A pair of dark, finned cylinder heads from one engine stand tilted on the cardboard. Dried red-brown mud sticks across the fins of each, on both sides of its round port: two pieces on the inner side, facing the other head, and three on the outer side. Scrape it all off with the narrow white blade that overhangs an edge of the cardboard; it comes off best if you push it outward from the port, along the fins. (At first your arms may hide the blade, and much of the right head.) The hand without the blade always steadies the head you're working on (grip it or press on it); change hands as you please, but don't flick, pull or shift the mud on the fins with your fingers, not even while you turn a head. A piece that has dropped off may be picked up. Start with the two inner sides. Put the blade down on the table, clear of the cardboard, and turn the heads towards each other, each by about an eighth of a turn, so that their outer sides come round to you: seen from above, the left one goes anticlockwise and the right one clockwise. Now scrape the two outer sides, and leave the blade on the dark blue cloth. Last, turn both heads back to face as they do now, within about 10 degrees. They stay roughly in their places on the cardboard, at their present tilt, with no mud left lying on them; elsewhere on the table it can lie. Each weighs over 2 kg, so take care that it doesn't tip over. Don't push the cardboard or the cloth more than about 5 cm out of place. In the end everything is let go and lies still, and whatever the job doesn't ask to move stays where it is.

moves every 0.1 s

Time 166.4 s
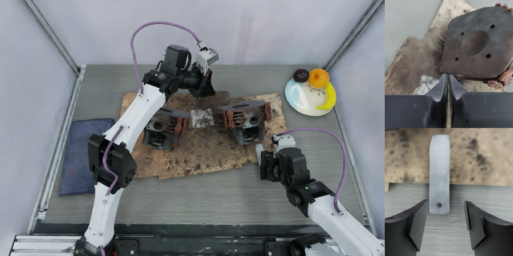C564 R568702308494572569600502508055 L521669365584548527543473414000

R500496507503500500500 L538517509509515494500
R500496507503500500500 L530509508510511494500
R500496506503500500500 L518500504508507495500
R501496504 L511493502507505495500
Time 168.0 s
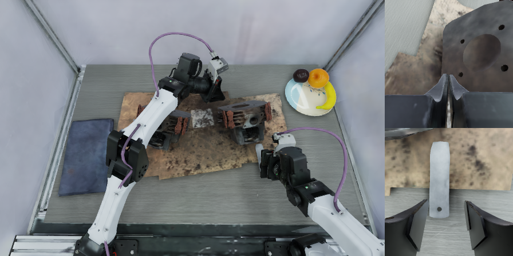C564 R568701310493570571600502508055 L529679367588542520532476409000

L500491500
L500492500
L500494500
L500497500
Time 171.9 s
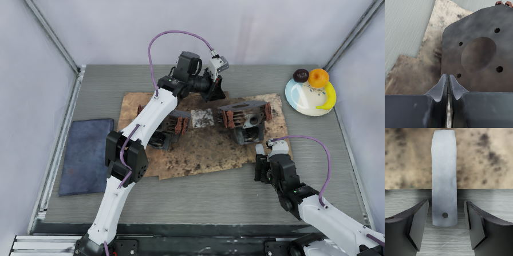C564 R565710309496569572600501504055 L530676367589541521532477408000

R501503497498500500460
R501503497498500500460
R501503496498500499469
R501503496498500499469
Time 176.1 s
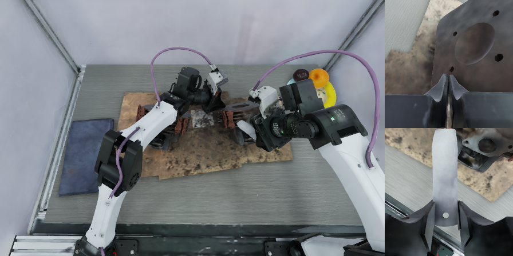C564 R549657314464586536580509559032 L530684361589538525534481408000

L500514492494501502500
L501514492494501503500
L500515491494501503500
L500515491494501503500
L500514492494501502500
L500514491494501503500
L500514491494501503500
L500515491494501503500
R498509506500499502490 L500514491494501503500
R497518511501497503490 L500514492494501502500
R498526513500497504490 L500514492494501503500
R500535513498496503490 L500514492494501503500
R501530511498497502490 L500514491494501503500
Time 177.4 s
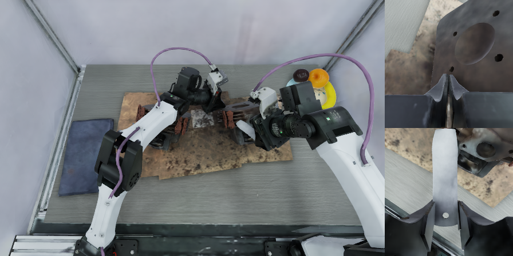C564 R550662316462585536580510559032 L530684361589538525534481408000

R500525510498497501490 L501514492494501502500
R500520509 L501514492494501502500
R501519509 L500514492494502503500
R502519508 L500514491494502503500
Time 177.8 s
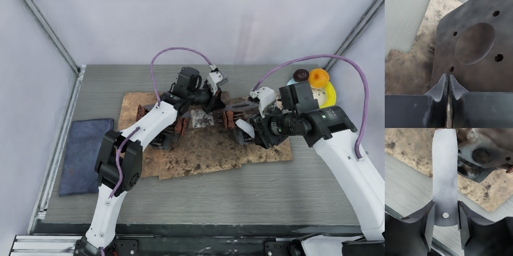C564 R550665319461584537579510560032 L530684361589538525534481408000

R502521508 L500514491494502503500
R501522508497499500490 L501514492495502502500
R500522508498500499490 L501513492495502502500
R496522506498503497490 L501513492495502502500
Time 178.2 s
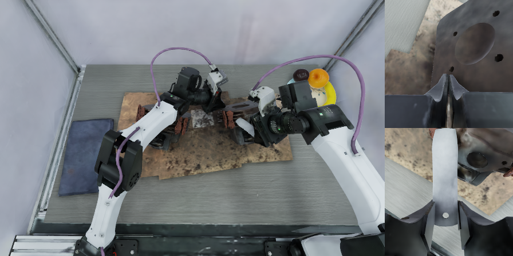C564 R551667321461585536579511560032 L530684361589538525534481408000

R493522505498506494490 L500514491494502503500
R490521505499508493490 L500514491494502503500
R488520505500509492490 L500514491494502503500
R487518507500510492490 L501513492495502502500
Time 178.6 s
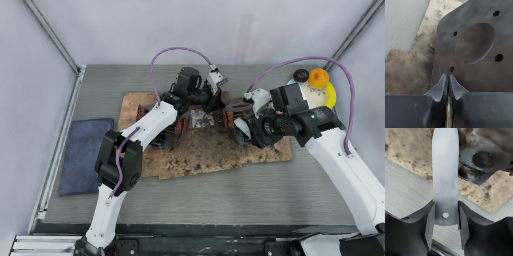C564 R548669320466587537582507557032 L530684361589538525534481408000

R487517508501510492490 L501513491495502502500
R487514508502511492490 L501513492495502502500
R488511508503511492490 L500514491494502503500
R488508510505512491490 L500515491494502503500
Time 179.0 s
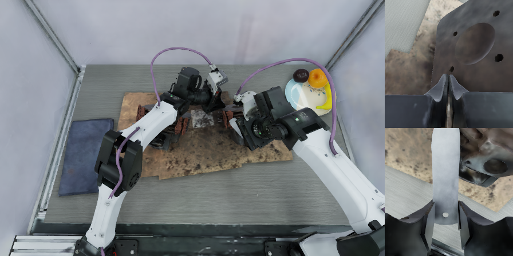C564 R544671320474588539585502552032 L530684361589538525534481408000

R488506511505512491490 L500514491494502503500
R486504513506513491490 L501514492495502502500
R484502514506513492490 L501513492495502502500
R484503511505513491490 L500513492495502502500
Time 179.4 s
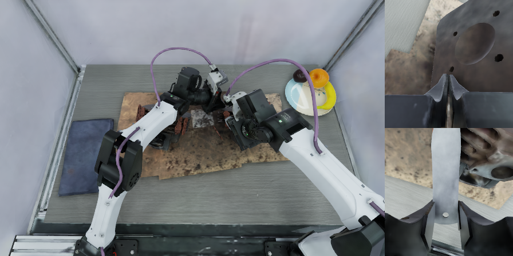C564 R539672321484589543589494546032 L530684361589538525534481408000

R485505508505513490490 L500514491494502503500
R486507505503511491490 L500514491494502503500
R489510502501510491490 L500514491494502503500
R492509499500507493490 L501513492495502502500
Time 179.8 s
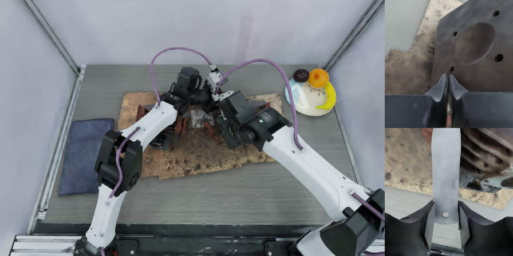C564 R533673322491588547591488540032 L530684361589538525534481408000

R494507496499505494490 L501514492495502502500
R501499489499503495490 L501513492495502502500
R507492483499502496490 L500514491494502503500
R515489481500502497490 L500515491494502503500
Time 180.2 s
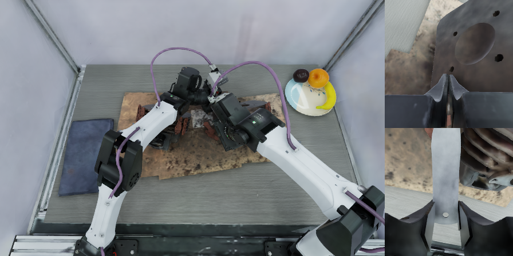C564 R531674320493589545591487539032 L530684361589538525534481408000

R520485480500501497490 L500514491494502503500
R518486483 L501513492495502502500
R516493486500501497490 L501513492495502502500
R512503490498501495490 L501514492495502502500
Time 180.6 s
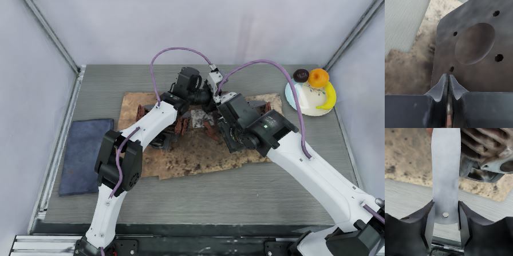C564 R533668318491587548591488539032 L530684361589538525534481408000

R511508492497501495490 L500514491494502503500
R510508492497501495490 L500514491494502503500
R510508493498501495490 L500514491494502503500
R508507494498501496490 L501513492495502502500
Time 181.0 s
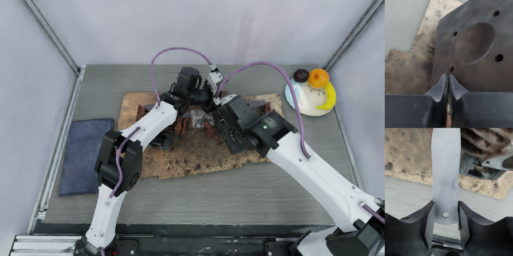C564 R534670316493589546591487539032 L530684361589538525534481408000

R507503496499501497490 L501513492495502502500
R504499499 L501513492495502502500
R502498501 L500514491494502503500
R501498501 L500514491494502503500
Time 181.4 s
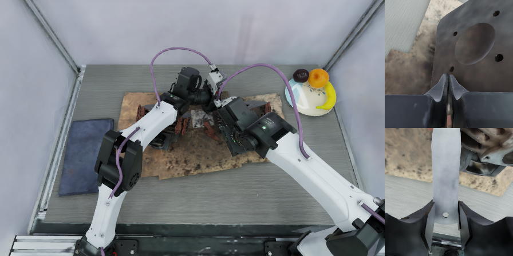C564 R536670316496589545591485539032 L530684361589538525534481408000

R500498500 L500514491494502503500
R500498500 L501513492495502502500
L501514492495502502500
L501514492495502502500
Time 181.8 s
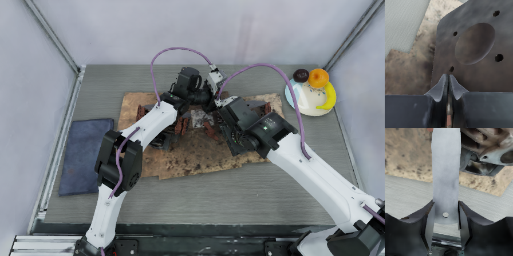C564 R536670316496589546591485538032 L530684361589538525534481408000

L500514491494502503500
L500514491494502503500
L500514491494502503500
L497514495492502504500
L493514497490502505500
L491504503489503505500
L489495509490503504500
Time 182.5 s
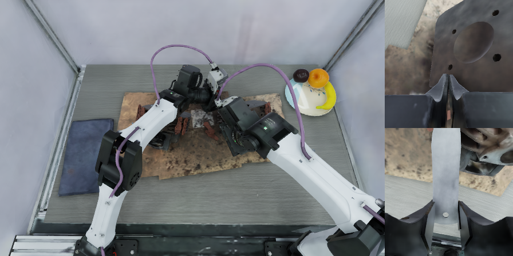C564 R536670315496589546591485538032 L529683361587543523535477409000

L486479513494502502500
L482462515499500501500
L470447509504495501500
L460437508509491501500
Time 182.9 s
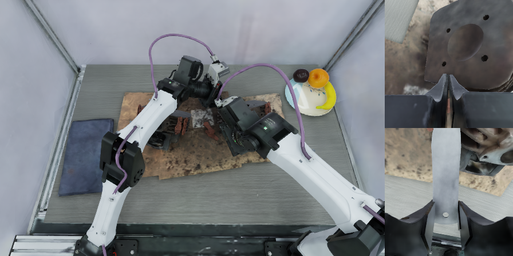C564 R536670315496589546591485538032 L527678359585549517536469412000

R498500502501500500490 L445437499511486502500
R497499504502500501490 L435426495515482502500
R485493510508498505490 L431420493520479501500
R474487517515496509490 L431420494523478500500
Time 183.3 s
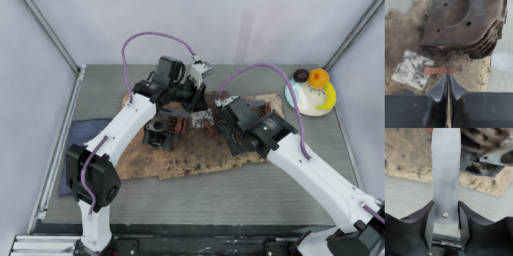C564 R536670316495589546591485538032 L512668350580555524546470417000

R458479523523493514490 L431433492524476500500
R447470526529490518490 L431445492523475500500
R435465528534488521490 L430459489523473501500
R428464529536487523490 L430463489524472501500
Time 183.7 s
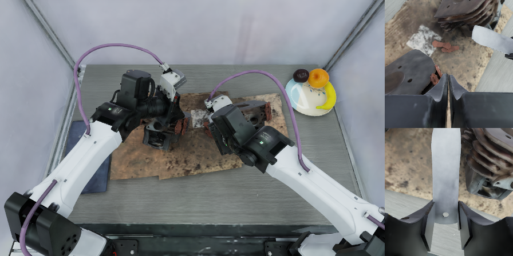C564 R523667320479575563589488544032 L491656334570555546564480426000

R424478525533487522490 L431473487525471501500
R423489520529487520490 L434479487525471502500
R432500514523489516490 L441494489523472503500
R440508511519491513490 L447506492520473503500
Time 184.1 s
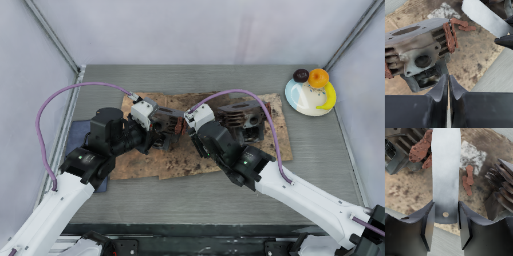C564 R504668322461556573584490553032 L473660319556552564579491439000

R453510510514493510490 L461519499516478504500
R464510508510495508490 L473527504512482504500
R475500509508497506490 L487524516510487504500
R481493508507498506490 L496520524508491503500
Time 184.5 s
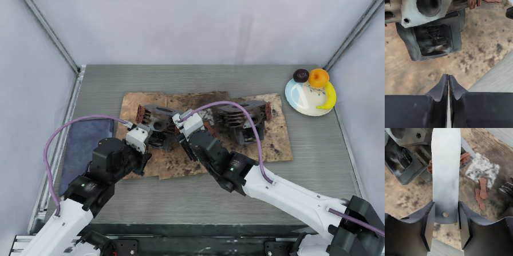C564 R497673323455550574582490556032 L465676311544557569586495449000

R485493507506499504490 L500502532511493501500
R487495506505499503490 L501490537512494500500
R489498504504499502490 L501480535514495499500
R489499504503499502490 L500475533514495498500
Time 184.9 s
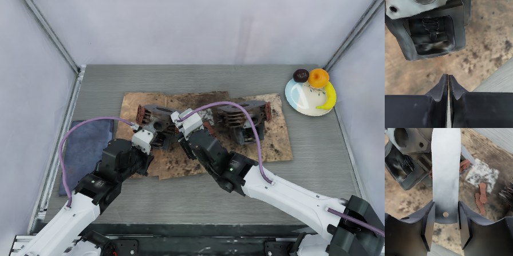C564 R495671324454547575582490556032 L466684313541561568587497450000

R491499503503499502490 L499473530514496498500
R494499503 L499474529514496498500
R497497502 L499475528513496498500
R499497501 L498475528513496498500
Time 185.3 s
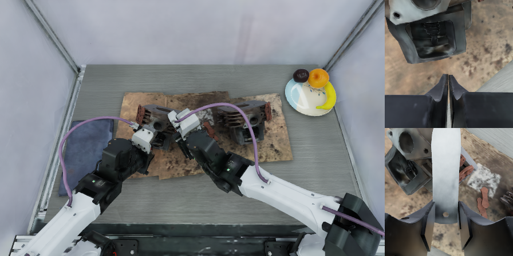C564 R493671325453545576582490557032 L466683314541560569587497450000

L499476525512496498500
L500476522511497498500
L500477519510498498500
L501480515508499498500
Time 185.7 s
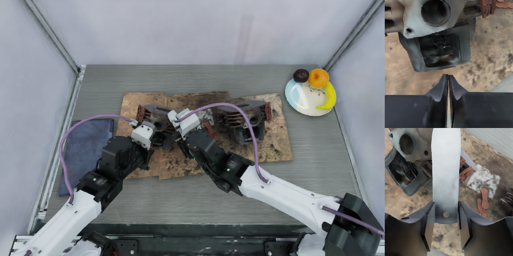C564 R493671325453544576582490556032 L466681317540555573588499453000

L501486510506500499500
L501494503
hold
L500502498
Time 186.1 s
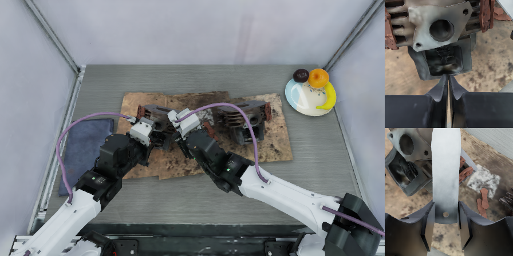C564 R493671325453544576582490556032 L467677320540550577588501453000

L500503498
L500503498
L500503498
L500502498
L500502498
L500502498
L500502498
L500502498
L499502498
L499502498
L499502498
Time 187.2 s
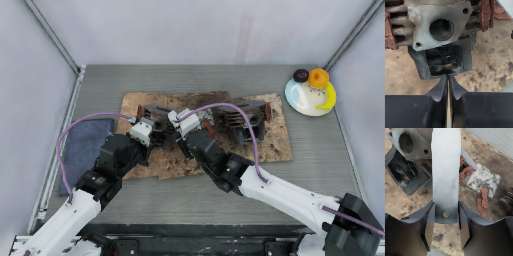C564 R493671325453544576582490556032 L467677320540551576588501453000

L499502499
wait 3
R500502498498500499490 L503498513502500499500
R501505496497500499490 L506495526504500498500
R499505487488500501490 L507499529504500498500
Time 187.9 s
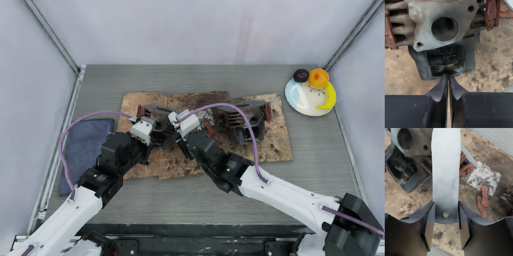C564 R494673324454546575582490557032 L466680322539553576589501454000

R496502478479500504490 L508499529505501497500
R493500470470501507490 L509498522506501497500
R489493466466502511490 L508497519506502497500
R489491467464504512490 L508498516505502498500
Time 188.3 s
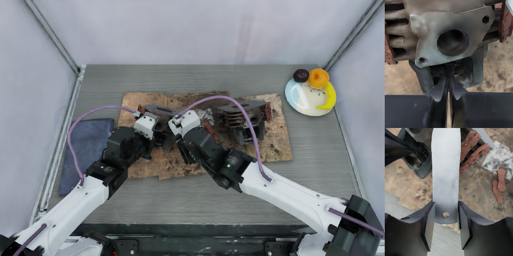C564 R493673316452560564582507556032 L467683327538553576589501455000

R491495467463504512490 L507499514505502498500
R492497473465505510490 L506499512504502498500
R491498478468505510490 L506499511504501498500
R492500492477505508490 L506501509504501498500
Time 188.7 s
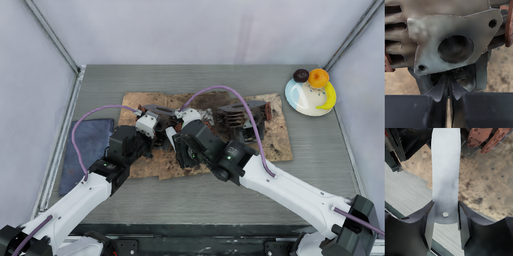C564 R490672308447571546582530549032 L467685329538553576589501454000

R493500502486504506490 L506503508503501498500
R492500509493502505490 L506505506503501498500
R491499514497501505490 L505509503502501499500
R490497516499500505490 L506511503
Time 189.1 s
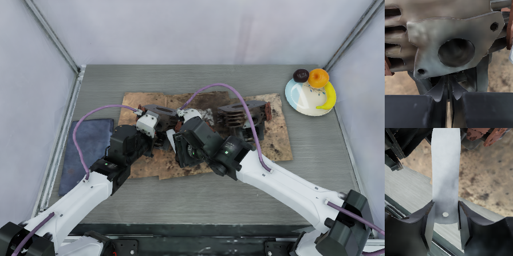C564 R489675308447574541583534544032 L468685330538552576589501454000

R488495518501500506490 L506514502501501499500
R489495518503499508490 L506514502
R491495517504497509490 L506513503
R497498515504496508490 L506513502
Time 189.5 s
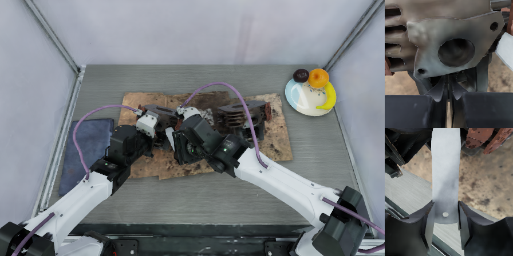C564 R488676310445572542582537544032 L468685330538552576589501454000

R503504512503494506490 L506513502
R507501508504493507490 L506514502
R508494507505493508490 L506513503
R511492508505494509490 L505513503
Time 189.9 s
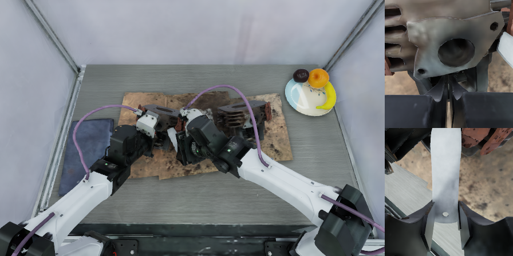C564 R490680311440570539578539549032 L468685330538552576589501454000

R510491509505494509490 L505513503
R509490510506494510490 L506513502
R509491511506493510490 L506513502
R511492511506493510490 L506513502
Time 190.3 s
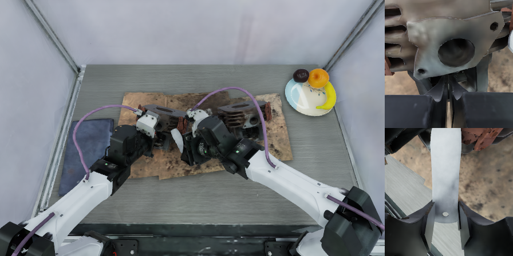C564 R493681311435567537573542553032 L468685330538552576589501454000

R512493512506493510490 L506513503
R513495513507493511490 L506514502
R509492510507491512490 L506513502
R508492510507492511490 L505513502
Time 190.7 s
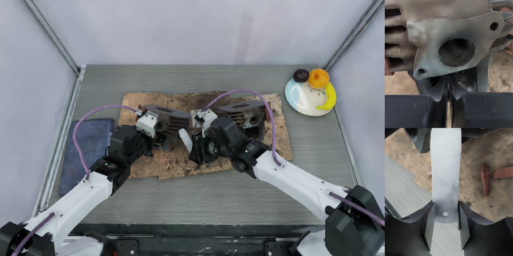C564 R499686313431564535570545556032 L468685330538552576589501454000

R508493511507493510490 L505513503
R511492506505494508490 L505513503
R514491501504496505490 L506513502
R512477499503497504490 L506513502
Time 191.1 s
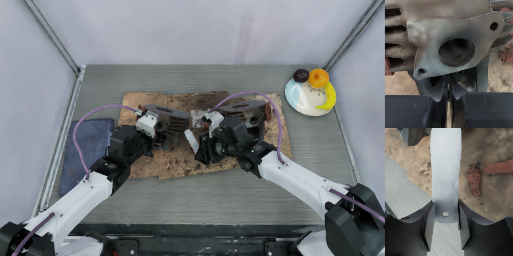C564 R504689314429562534568546557032 L468685330538552576589501454000

R508464498503497504490 L506513502
R500455500503497504490 L506513503
R494450503503497504490 L506513503
R492457506504498504490 L506513503
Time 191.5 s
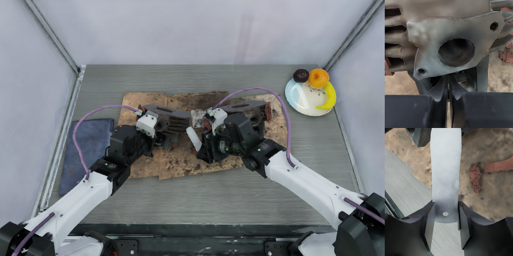C564 R505681314429561535568546557032 L468685330538552576589501454000

R494467505503498504490 L506513502
R499479502502498503490 L506513502
R499484501501498503490 L506513503
R498482503502498503490 L505513503
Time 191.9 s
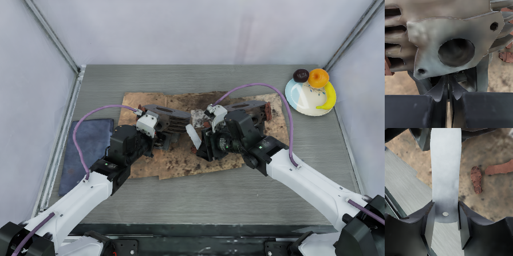C564 R505679314429561534568546557032 L468685330538552576589501454000

R497481504503498504490 L505514503
R497482503503498504490 L506513502
R497486502503498503490 L506513502
R498491501502499502490 L506513502
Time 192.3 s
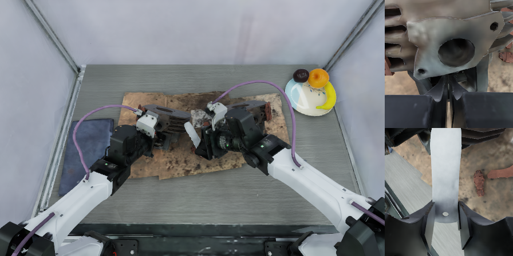C564 R504675314427559534565547559032 L468685330538552576589501454000

R499496501 L505513503
L506513503
L506513502
L506513502
L506513502
L505513503
L505513503
L506513502
L506513502
L506513502
L505513503
L506513502
L506513502
L506513502
L505513503
L505514503
R503507490494507496490 L503511494498501500500
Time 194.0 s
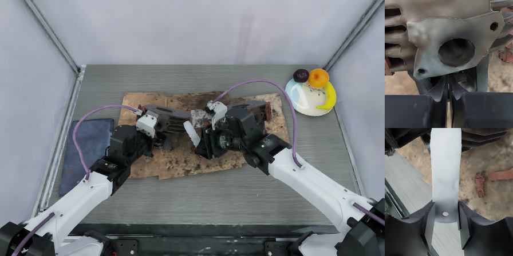C564 R503674315426558535565547560032 L468685330538552576589501454000

R505512479488515492490 L501509485496501501500
R506519460481522487490 L499500476496503503500
R506526443476526484490 L497491467496505505500
R508535430475529480490 L497478463498512509540
